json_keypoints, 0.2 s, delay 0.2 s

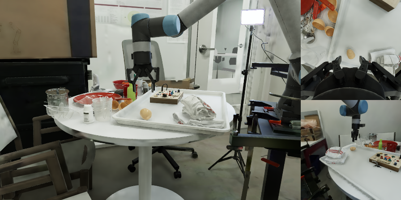R 603 134 126, -10 9 -99, -91 -42 5, 63. Camera 264 986 320, 33 -91 -25, -94 -34 1
{"arm": {"points": [614.8, 123.1, 244.5, 640.9, 151.9, 123.6, 565.4, 117.1, 127.6]}}

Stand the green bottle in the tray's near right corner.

{"arm": {"points": [696.0, 12.9, 309.8, 730.6, 33.4, 189.3, 653.9, 1.6, 190.5]}}
